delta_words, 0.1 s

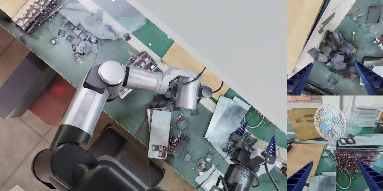R 415 988 -116, 51 25 82, 85 -2 -52, 103. L 134 1188 28, -1 100 0, -4 0 -100, 99. Camera 1228, 0 100 1, 100 0 0

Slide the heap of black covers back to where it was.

L down 5 away 1 tipaway 0 open 1
